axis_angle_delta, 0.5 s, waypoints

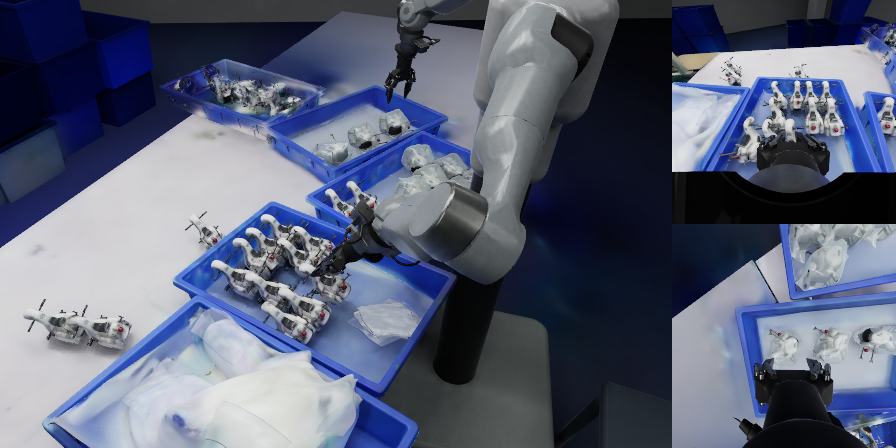R 346 -667 143, 11 -8 -99, 60 80 0, 78. L 360 228 113, 66 -12 -74, -19 -98 -1, 24. Camera 90 1039 923, 21 -76 -62, -96 -28 1

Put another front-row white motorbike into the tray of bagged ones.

right gripper: 7.8
left position: -3.5 -4.6 7.9; rotation: -0.08 0.02 -1.00 4.5; gripper: 0.0
